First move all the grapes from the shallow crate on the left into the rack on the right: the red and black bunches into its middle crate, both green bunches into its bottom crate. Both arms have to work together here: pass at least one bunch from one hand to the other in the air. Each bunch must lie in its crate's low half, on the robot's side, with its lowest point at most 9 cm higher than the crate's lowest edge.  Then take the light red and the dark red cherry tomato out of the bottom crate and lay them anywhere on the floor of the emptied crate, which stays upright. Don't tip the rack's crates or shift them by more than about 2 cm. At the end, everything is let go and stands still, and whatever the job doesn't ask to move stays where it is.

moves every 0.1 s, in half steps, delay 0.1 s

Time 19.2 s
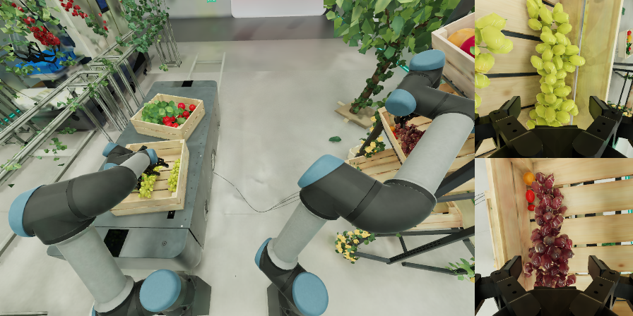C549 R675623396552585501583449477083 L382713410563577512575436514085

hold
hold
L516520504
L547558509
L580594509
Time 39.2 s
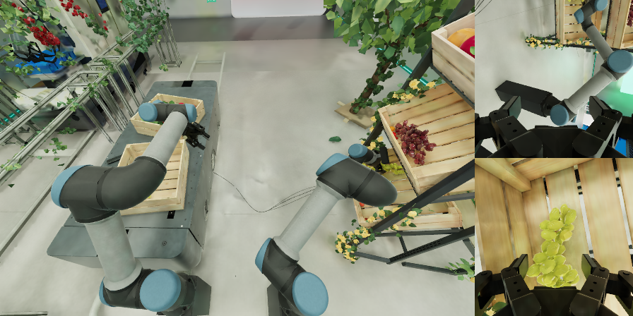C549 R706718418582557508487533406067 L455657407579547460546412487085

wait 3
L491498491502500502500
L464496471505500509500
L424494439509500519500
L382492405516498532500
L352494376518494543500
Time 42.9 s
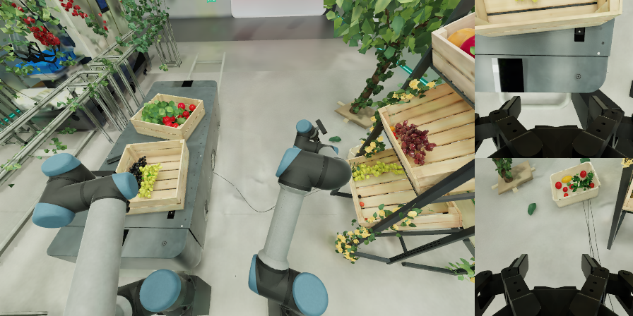C549 R618711473556572541531528409067 L372668327501600499600499500085

R181472561490454517500
R165470524488452514500
R120466486485448518500
R157468483486452514500
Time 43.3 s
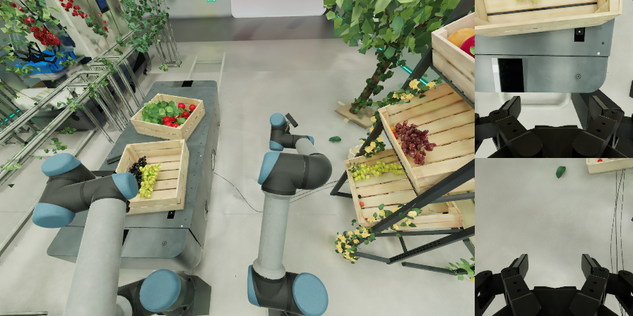C549 R549706480531581550557526422067 L372668327501600499600499500085

R163466441486454514500
R137462393482448514500
R176466403484454514500
R197464367482454512500
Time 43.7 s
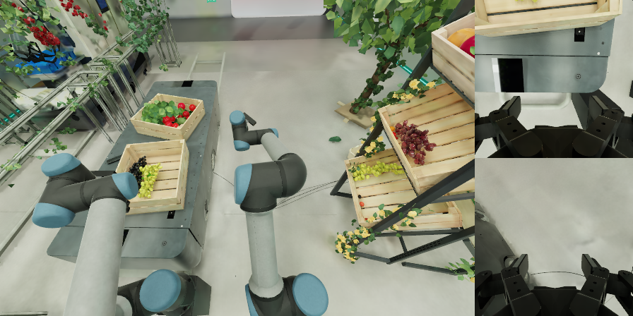C549 R484700464508588546577524441067 L372668327501600499600499500085

R193460324478452511500
R228464339483458510500
R260464321483460508500
R272462293481460505500
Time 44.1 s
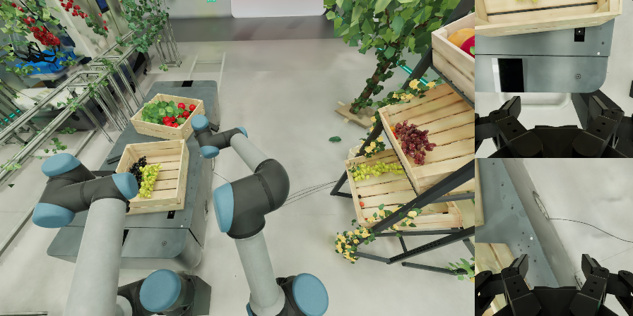C549 R443695440494592538587524457067 L372668327501600499600499500085

R298466312483462504500
R334466313483468504500
R355468306484468502500
R371472327486472502500
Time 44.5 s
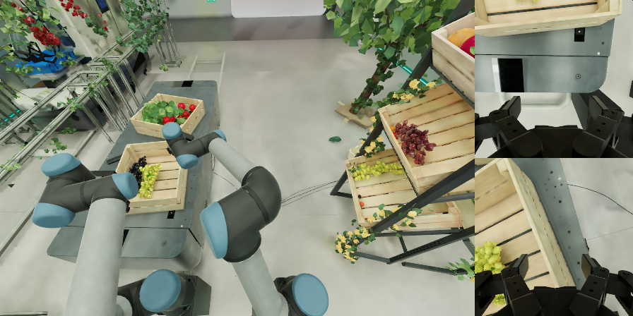C549 R406688401484596523595522477067 L372668327501600499600499500085

R404474349488476502500
R422476362490478503500
R413474339488476500500
R451484400492486499500
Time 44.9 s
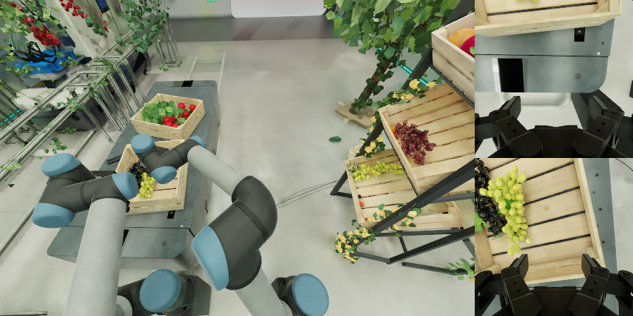C549 R389684373480597514597521490067 L372668327501600499600499500085

R478494457496494499500
R495498489
hold
hold
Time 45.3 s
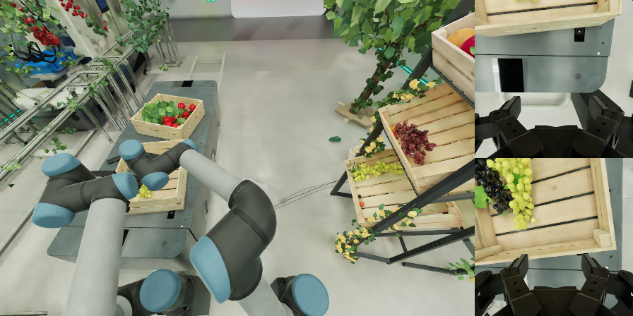C549 R387683368480597512597521492067 L372668327501600499600499500085

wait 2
R489504509
R463518531500504502500
R427542561497508504500
R400570581497512504500
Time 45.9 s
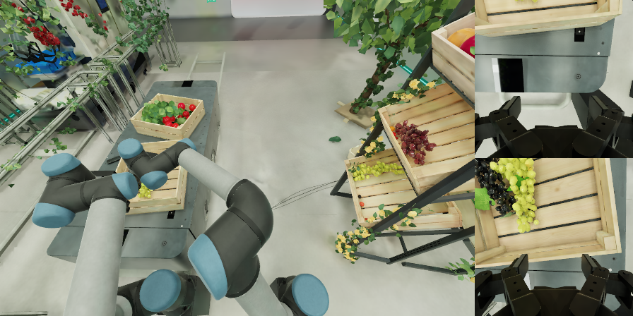C549 R381685372479597512597522490067 L372668327501600499600499500085

R386594591497514504500
R391608588497516504500
R405612576497514506500
R426602556497512504500
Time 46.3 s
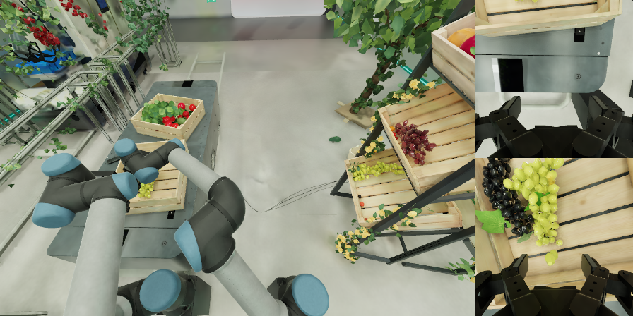C549 R362701388477596513595525481067 L372668327501600499600499500085

R453574534498508502500
R478540515
R495518503
R500512500
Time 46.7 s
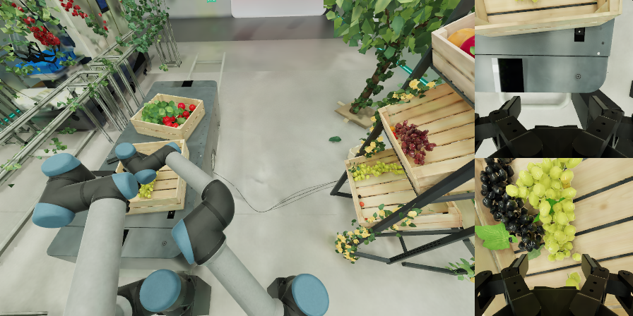C549 R356709392476596513594526478067 L372668327501600499600499500085

R502510500
R502508500
R500504500
hold
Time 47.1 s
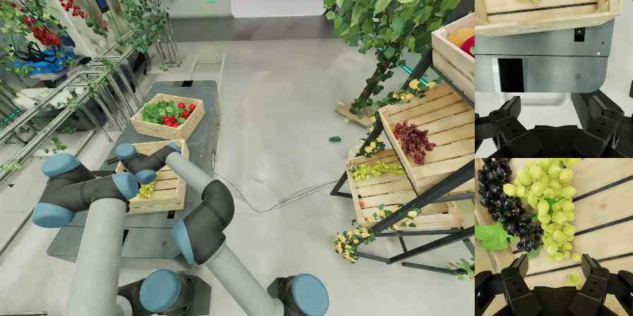C549 R356710392476596513594526478067 L372668327501600499600499500085

hold
hold
hold
R494540511
R484616530
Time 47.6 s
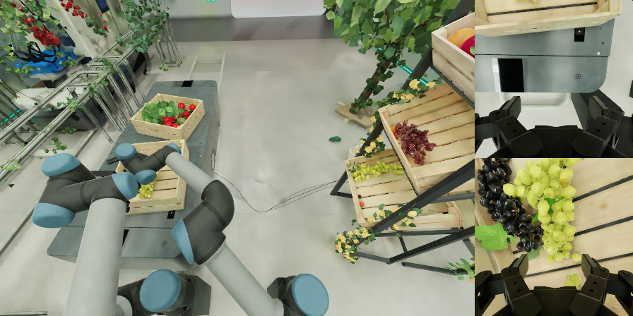C549 R356711392476596513594526477067 L372668327501600499600499500085

R481650536
R488602525
R499532510
R501498504
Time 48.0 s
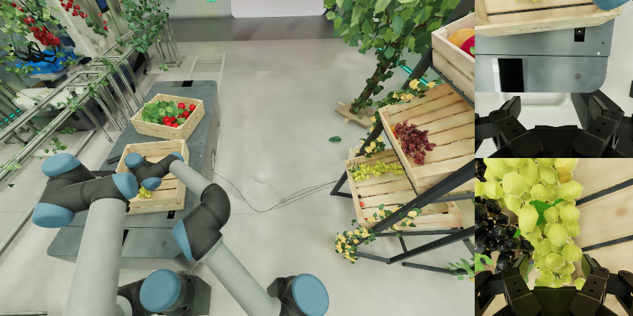C549 R353730396477596513594526477067 L372668327501600499600499500085

R500496502
R500498502
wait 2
R500500500502500500460
R500502500502500500460
R500500500502500500460
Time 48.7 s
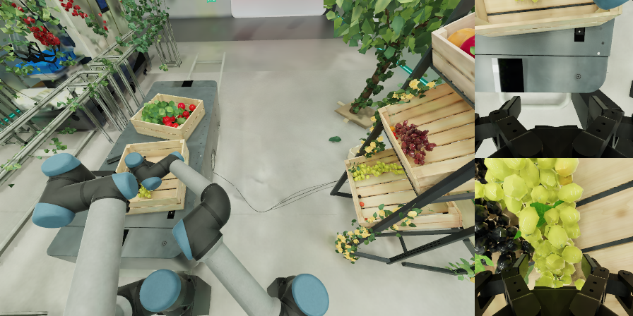C549 R354730397477596513594526478052 L372668327501600499600499500085

R498496500500500500460
R500498500500500500463
R500502498500500500465
R500502498500500500466
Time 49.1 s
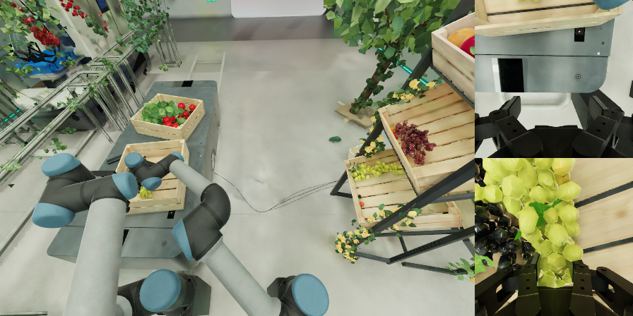C549 R353730397476596513594526478034 L372668327501600499600499500085

R500500500500500500466
R500500500500500500466
R521500511501502490490
R560496533502506470490
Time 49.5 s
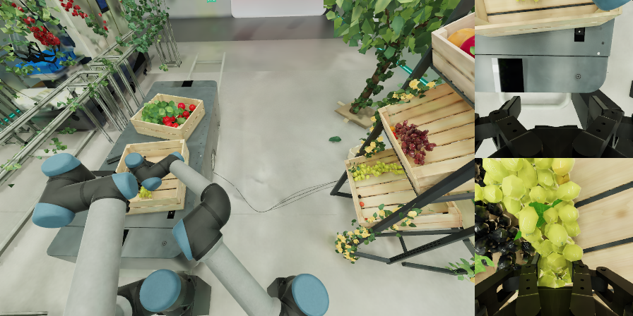C549 R354730397477596514594526478033 L372668327501600499600499500085

R579490541503508462490
R556496530504506474490
R521500511501502492490
R502504502
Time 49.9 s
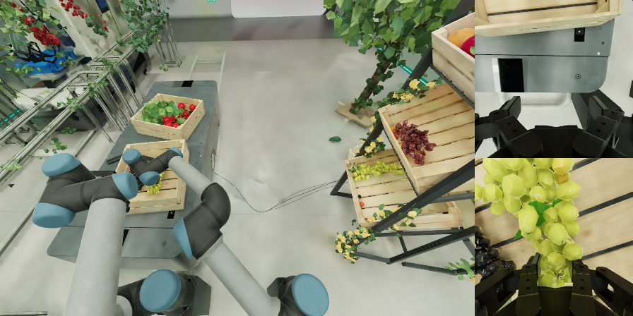C549 R364728402494599516596510475033 L372668327501600499600499500085

hold
R502504502
R502502502
hold
R509476505500502502490
R535412513501508510490
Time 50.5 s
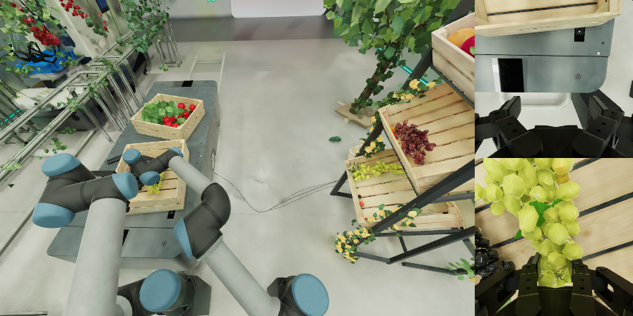C549 R364728402494599515596510474033 L372668327501600499600499500085

R567332515499516520490
R594280509500520526490
R598286495500520526490
R576344488501514518490
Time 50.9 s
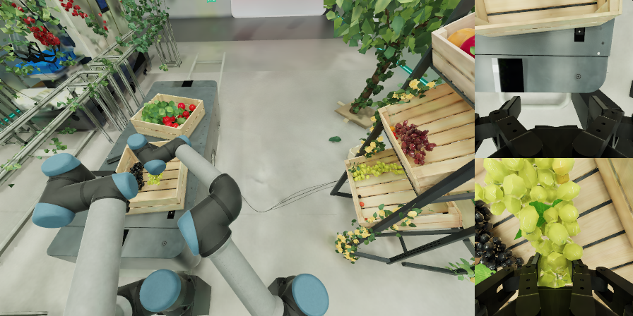C549 R378697404483597516591522465033 L372668327501600499600499500085

R537418493503508510490
R510470499
R500490500
R500490498
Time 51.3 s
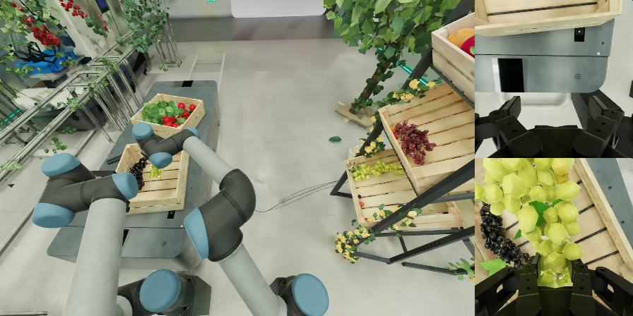C549 R383689403480596517589526462033 L372668327501600499600499500085

R500488498
R500488500
R500490500
R500496500
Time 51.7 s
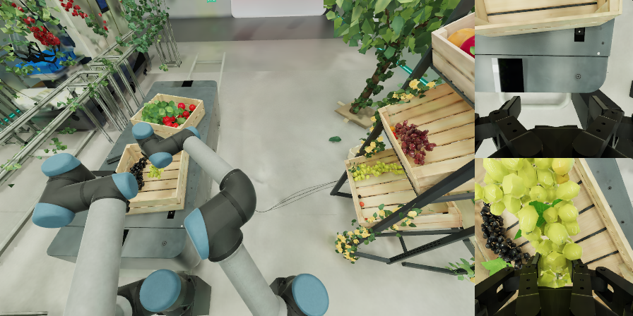C549 R383688403479596518589526462033 L372668327501600499600499500085

hold
hold
hold
R516500516500504500490
R564502563504516499490
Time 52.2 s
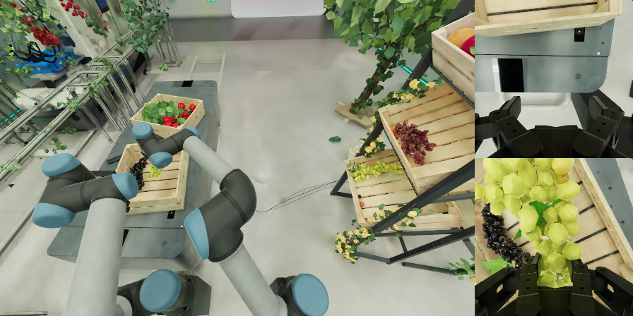C549 R383687403479596518588526461033 L372668327501600499600499500085

R640508628510534497490
R727512685517552494490
R671508635513538496490
R720506644515548494490
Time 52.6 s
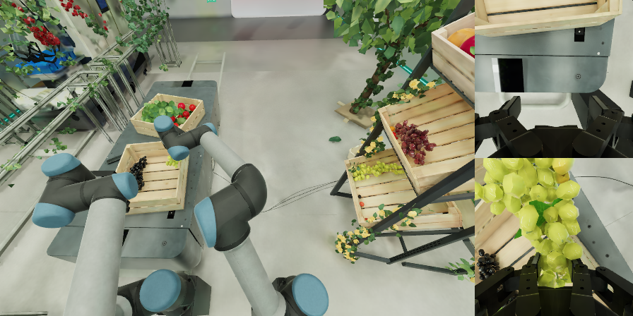C549 R416689430488595530576528442033 L372668327501600499600499500085

R792508654517560494490
R768510636515556494490
R801506613517560492490
R861506591522570489490
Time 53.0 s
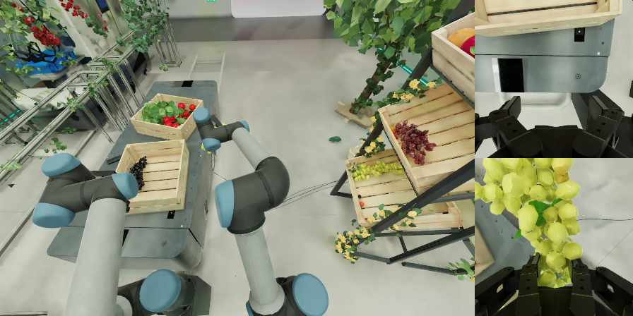C549 R455690450501592539558532425033 L372668327501600499600499500085

R827506576517562490490
R832502534517564490490
R858500495520572489490
R824502491518564488490
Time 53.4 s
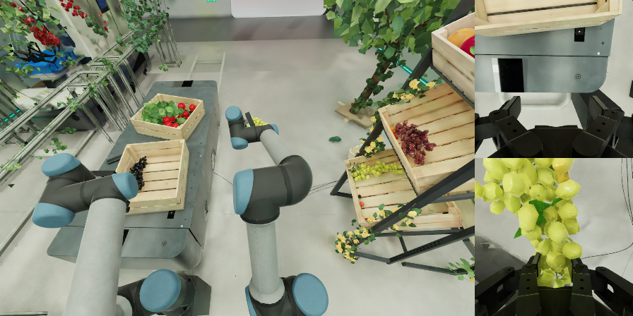C549 R524691460527585545522540411033 L372668327501600499600499500085

R799496453516560488490
R796496420516562486490
R763498425514556488490
R716494415512548488490
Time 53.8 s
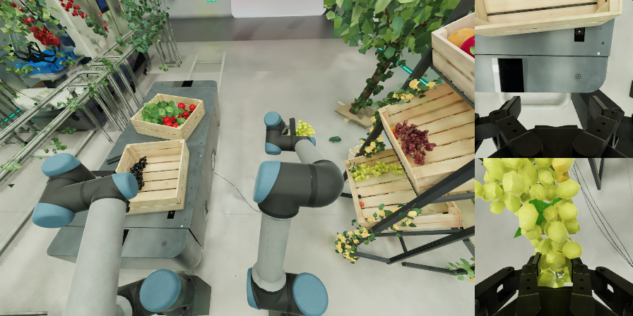C549 R579690448550578538490549413033 L372668327501600499600499500085

R687494407512544489490
R714496382514550488490
R630496421509532493490
R556500463503514496490
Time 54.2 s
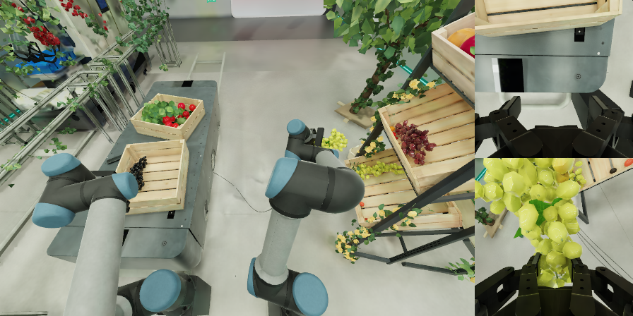C549 R608689432563572530473556421033 L372668327501600499600499500085

R514500490
hold
hold
hold
